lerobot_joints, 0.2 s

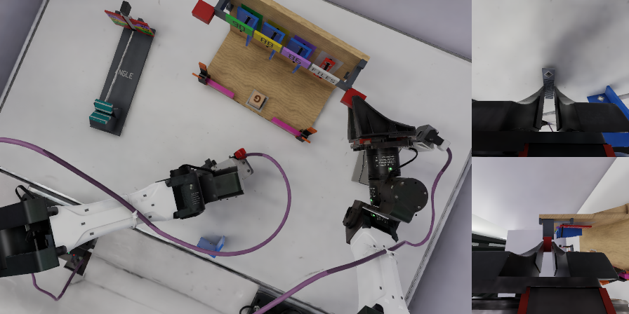R joints -2 107 51 56 -29 90, 492 -205 212, 88 47 0, 0 1 -100, 17. L joints -53 114 75 -46 -2 -19, 202 26 18, 9 -6 -99, -56 -83 0, 21. Camera 288 -41 865, 3 1 -100, 39 -92 0
{"right_j1.pos": -1.7, "right_j2.pos": 106.7, "right_j3.pos": 50.9, "right_j4.pos": 55.8, "right_j5.pos": -29.3, "right_j6.pos": 90.2, "right_grip.pos": 19, "left_j1.pos": -53.2, "left_j2.pos": 113.5, "left_j3.pos": 75.2, "left_j4.pos": -46.1, "left_j5.pos": -2.0, "left_j6.pos": -19.5, "left_grip.pos": 24}

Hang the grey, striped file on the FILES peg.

{"right_j1.pos": -1.7, "right_j2.pos": 106.7, "right_j3.pos": 50.9, "right_j4.pos": 55.8, "right_j5.pos": -29.3, "right_j6.pos": 90.2, "right_grip.pos": 19, "left_j1.pos": -53.3, "left_j2.pos": 111.0, "left_j3.pos": 79.5, "left_j4.pos": -52.5, "left_j5.pos": -2.7, "left_j6.pos": -19.7, "left_grip.pos": 0}
